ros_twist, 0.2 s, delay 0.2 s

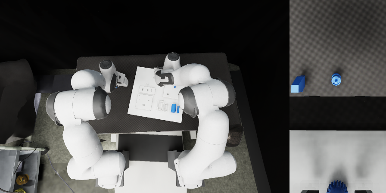R 590 -134 32, 0 1 -100, -17 -99 -1, 34. L 518 247 65, -1 -1 -100, -18 -98 1, 32. Camera 48 29 1173, 32 0 -95, 0 -100 0

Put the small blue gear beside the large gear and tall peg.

right_twist: {linear: {x: -0.002, y: 0.000, z: 0.000}, angular: {x: 0.00, y: 0.00, z: 0.00}}
right_gripper: {position: 0.034}
left_twist: {linear: {x: 0.000, y: 0.000, z: 0.000}, angular: {x: 0.00, y: 0.00, z: 0.00}}
left_gripper: {position: 0.032}
